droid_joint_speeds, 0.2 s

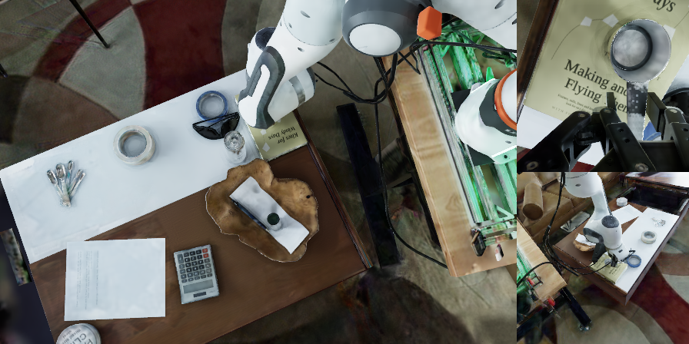R joints -30 69 6 -107 37 180 -13, 463 -247 70, 11 4 -99, 79 60 11, 36. Camera 548 186 1271, -4 -20 -98, -98 21 0

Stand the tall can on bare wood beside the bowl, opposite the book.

[0.00, 0.00, 0.00, 0.00, -0.01, 0.00, 0.00, 0.60]
